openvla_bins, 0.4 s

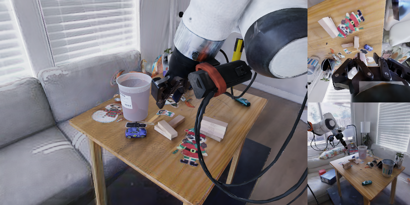R 37 -4 533, -25 61 76, -81 29 -50, 50. Camera 434, 1 -85 -52

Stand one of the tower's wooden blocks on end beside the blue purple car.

194 139 149 143 77 115 145
